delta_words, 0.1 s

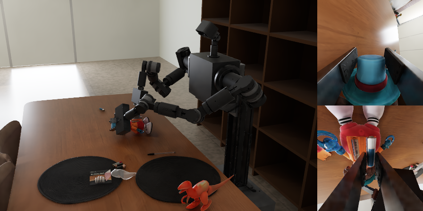R -131 727 1808, -16 96 -24, 35 -17 -92, 13. L -270 771 1769, -60 56 57, -9 -75 65, 45. Camera 845, 0 34 94, 100 0 0

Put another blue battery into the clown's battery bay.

R left 2 up 1 away 1 tipaway 0 close 7 L right 0 close 7
